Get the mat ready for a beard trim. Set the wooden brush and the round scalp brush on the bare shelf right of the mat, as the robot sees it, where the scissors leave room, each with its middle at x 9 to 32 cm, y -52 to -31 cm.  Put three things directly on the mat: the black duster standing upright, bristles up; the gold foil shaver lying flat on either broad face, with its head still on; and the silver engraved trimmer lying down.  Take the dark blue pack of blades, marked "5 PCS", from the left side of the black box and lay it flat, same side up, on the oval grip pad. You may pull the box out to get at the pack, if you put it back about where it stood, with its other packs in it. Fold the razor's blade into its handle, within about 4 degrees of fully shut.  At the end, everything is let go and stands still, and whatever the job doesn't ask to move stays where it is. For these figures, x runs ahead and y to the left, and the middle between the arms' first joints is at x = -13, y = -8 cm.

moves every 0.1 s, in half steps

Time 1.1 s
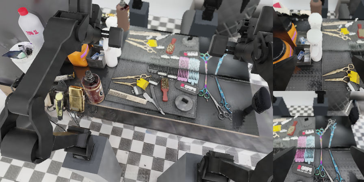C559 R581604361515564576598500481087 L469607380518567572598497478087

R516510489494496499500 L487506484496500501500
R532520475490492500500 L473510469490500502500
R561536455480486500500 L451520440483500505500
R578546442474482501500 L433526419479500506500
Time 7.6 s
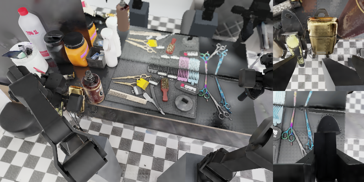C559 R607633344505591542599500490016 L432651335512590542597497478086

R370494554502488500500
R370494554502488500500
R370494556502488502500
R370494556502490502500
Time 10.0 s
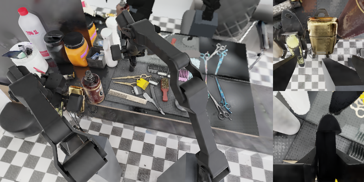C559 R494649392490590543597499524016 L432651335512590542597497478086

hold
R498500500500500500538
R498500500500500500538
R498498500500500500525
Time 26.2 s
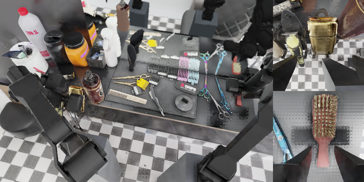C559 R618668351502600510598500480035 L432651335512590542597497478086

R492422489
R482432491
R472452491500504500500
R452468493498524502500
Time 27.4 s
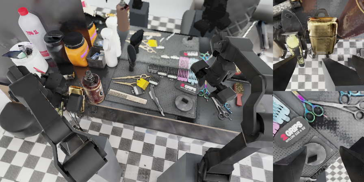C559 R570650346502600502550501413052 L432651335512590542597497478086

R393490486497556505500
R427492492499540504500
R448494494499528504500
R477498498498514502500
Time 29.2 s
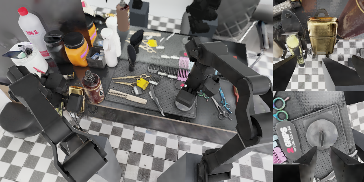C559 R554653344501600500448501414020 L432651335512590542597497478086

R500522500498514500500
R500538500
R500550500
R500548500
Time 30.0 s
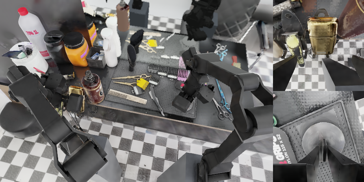C559 R554665344501600500443500418013 L432651335512590542597497478086

R498500500500500500493
R500500498500500500495
hold
hold
hold
R498500500500500500504
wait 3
R500480500
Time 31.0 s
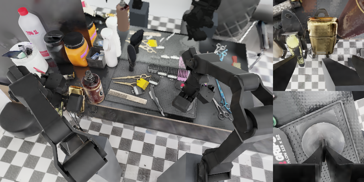C559 R554665344501600500443501418003 L432651335512590542597497478086

R500460500
R512452498
R525458491
R562472482
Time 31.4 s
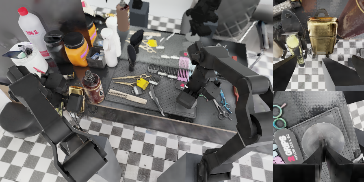C559 R558657343501600500442500419003 L432651335512590542597497478086

R590486472
R621498464
R635502459
R640502456
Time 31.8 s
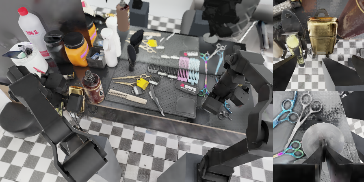C559 R582656336500600500442500419003 L432651335512590542597497478086

R640502456
R637504459500500498500
R631506462
R602522472
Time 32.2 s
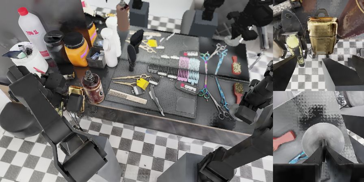C559 R609657328500600500442500419003 L432651335512590542597497478086

R578536481
R545540491
R529536494
R512532498
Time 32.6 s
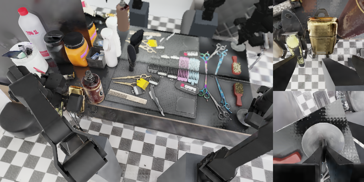C559 R618664326500600500442500419003 L432651335512590542597497478086

R504530499
R500516500
R500506500
hold
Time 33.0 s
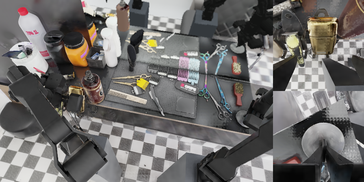C559 R618667326500600500442500419003 L432651335512590542597497478086

hold
R498500500500498498526
R498500500500498498526
R500500500500500500518
hold
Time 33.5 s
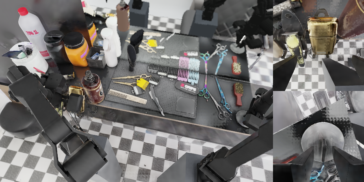C559 R618667326500600500442500419028 L432651335512590542597497478086

hold
hold
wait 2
R500478500500500500507
R498454498500500500507
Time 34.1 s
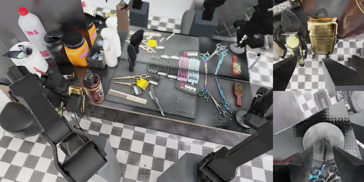C559 R618665326500600500442500419033 L432651335512590542597497478086

R500422500500500500514
R500402498500500500510
R500414498502500500511
R498438498
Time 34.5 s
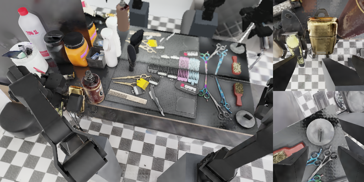C559 R618648326500600500442500418049 L432651335512590542597497478086

R500472500
R500490500
hold
hold
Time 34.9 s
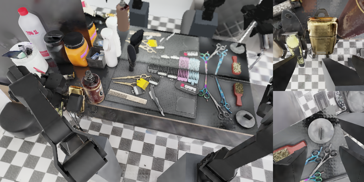C559 R618646326500600500442500418051 L432651335512590542597497478086

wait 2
L502518508
L503536516
L505558526500500500494
L505572534500498502494
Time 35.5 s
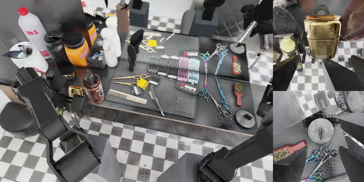C559 R618646326500600500442500418051 L433659339512590542597497477081

L504564532
L503550526
L502538520
L503536516
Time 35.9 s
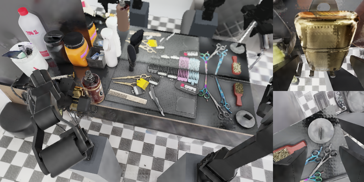C559 R618646326500600500442500418051 L434669344511590542597498478080

L502520510500500500492
L500508502500500500492
L500500500500500500485
L500500498500500500485
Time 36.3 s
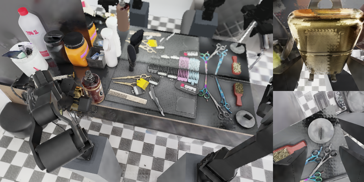C559 R618646326500600500442500418051 L434671344511590542598498478065

L500500500500500500485
L500500500500500500485
L500500500500500500485
L500500500500500500492
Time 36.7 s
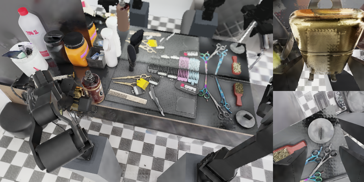C559 R618646326500600500442500418051 L434671344511590542598498478063

L500500500500500500492
L500500500500500500492
hold
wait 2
L503488505
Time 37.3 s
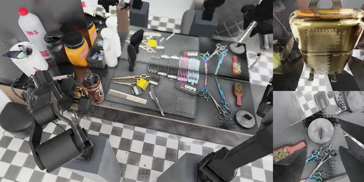C559 R618646326500600500442500418051 L434671344511590542598498478063

L504476511
L499466504
L495462495
L490442480
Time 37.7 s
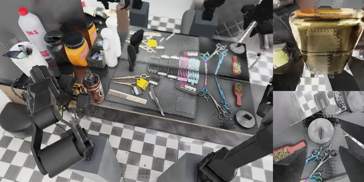C559 R618646326500600500442500418051 L434664344511590541598498478063

L486424468
L491396477
L498380490
L504362497
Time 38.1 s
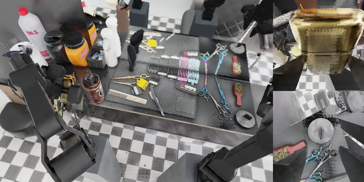C559 R618646326500600500442500418051 L432643341511590541598498478063

L503354495
L507368496
L510384500
L527416505497494495490
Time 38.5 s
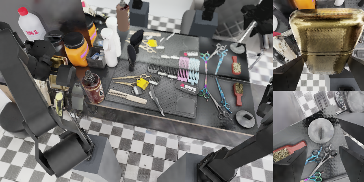C559 R618646326500600500442500418051 L434618341512590542598498478063

L545440510496486493490
L576470522493474485490
L600484529492466481490
L624500530491458477490
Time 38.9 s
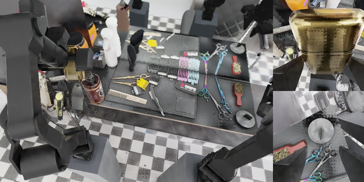C559 R618646326500600500442500418051 L450612345512592538599488497063

L638508530491456475490
L645526520483454475490
L641536513475452474490
L639550503469454476490
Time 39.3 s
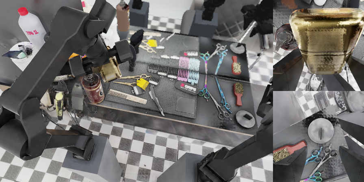C559 R618646326500600500442500418051 L479618348513595529592478531063

L636558498467454476490
L635564492465456476490
L635564490465456476490
L637564489467456476490
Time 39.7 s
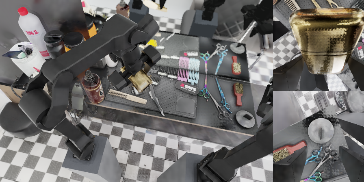C559 R618646326500600500442500418051 L502630346519597513576477560063

L637564489467456476490
L635564490465458476490
L635562490465458476490
L637562491465456476490
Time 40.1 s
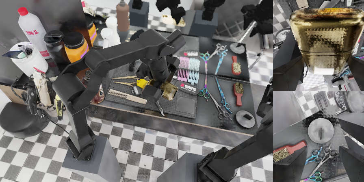C559 R618646326500600500442500418051 L532645343532595497547486587063

L637562489465456476490
L618566491472464481490
L598572493479474486490
L565566497490488492490
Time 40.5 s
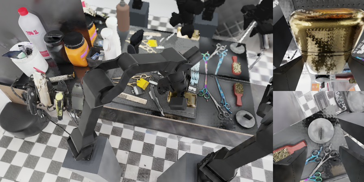C559 R618646326500600500442500418051 L554660341543590490524499597063

L539558500497496496490
L519540502
L510528500
L504520501
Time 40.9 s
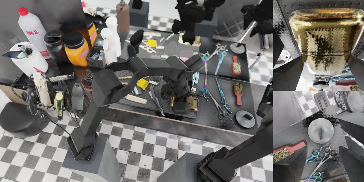C559 R618646326500600500442500418051 L557668341544589490524499597063

L502522500
L500514502
L500506500
L500502500500500500518
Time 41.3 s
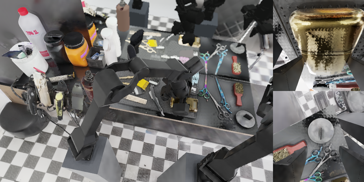C559 R618646326500600500442500418051 L557670341545589491524498597065

L502502502500500500518
L500502500500500500512
hold
hold
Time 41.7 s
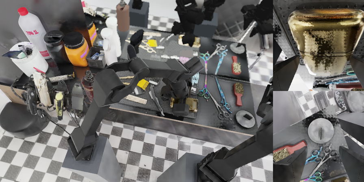C559 R618646326500600500442500418051 L557670341544589491524498597079

hold
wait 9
L490482502
L480462504
L456440515505504503500
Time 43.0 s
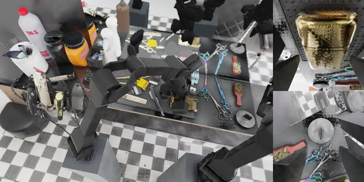C559 R618646326500600500442500418051 L555665341544589491524498597079

L437430521509510506500
L403434535521524514500
L379446548533536522500
L366450555540542527500
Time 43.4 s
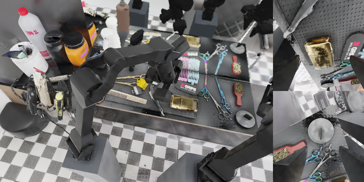C559 R618646326500600500442500418051 L535652349534594498543487589079

L362448556540544527500
L362448556540544527500
L360448554538544527500
L360452554540544527500
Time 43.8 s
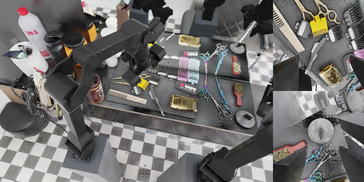C559 R618646326500600500442500418051 L511643360522597512568476569079

L356456553538546529500
L353464551532554530500
L352472548527560533500
L352480544525562534500
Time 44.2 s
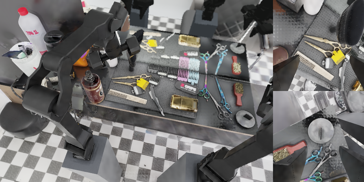C559 R618646326500600500442500418051 L478634372512595529594480528079

L352484544523562534500
L352496544523564532500
L351502542523564532500
L363522537522538520492
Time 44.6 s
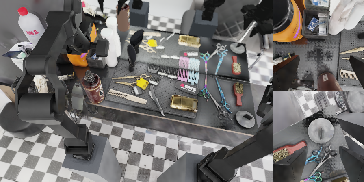C559 R618646326500600500442500418051 L449634381509591540599497483076

L374540533522512508492
L387554528520500498491
L397556526520502498493
L426544519516502499494
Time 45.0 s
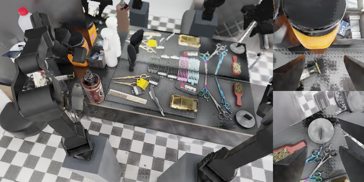C559 R618646326500600500442500418051 L429643386511585551598499481061

L449532512510500498500
L477514507
L494506501
hold
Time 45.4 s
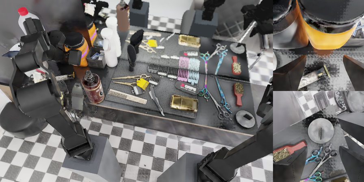C559 R618646326500600500442500418051 L423647388512583555598499481058

hold
hold
hold
L496522503502498500500
L493544505502496500500
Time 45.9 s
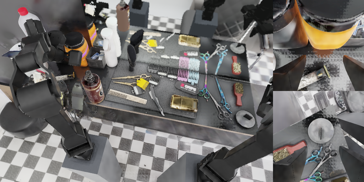C559 R618646326500600500442500418051 L423649388512582556598499481058

L491576504502494500496
L490594500502494500500
L491586496
L495564497
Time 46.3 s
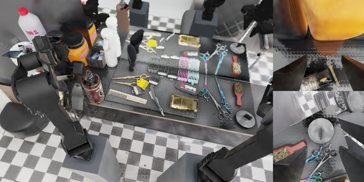C559 R618646326500600500442500418051 L421665388510582557599499485054

L498546498
L500542498
L505524495500500500495
L513510493500500500495
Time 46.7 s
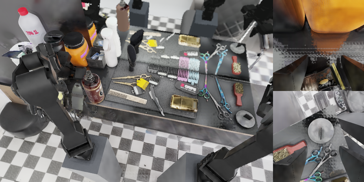C559 R618646326500600500442500418051 L422672387510582557599499485049

L515502495500500500492
L516500499500500500492
L508498500500500500492
L502500500500500500492
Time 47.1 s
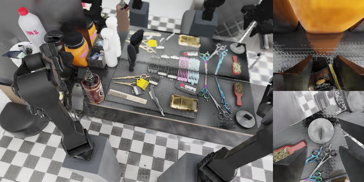C559 R618646326500600500442500418051 L424672386510582557599499484035

L500500500500500500492
L500500500500500500492
L500500500500500500492
L500500500500500500495
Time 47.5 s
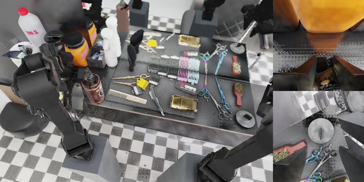C559 R618646326500600500442500418051 L424672386510582557599499485024

L500500500500500500492
L500500500500500500495
L500500500500500500495
L500500500500500500506
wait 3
L518502500498498500508
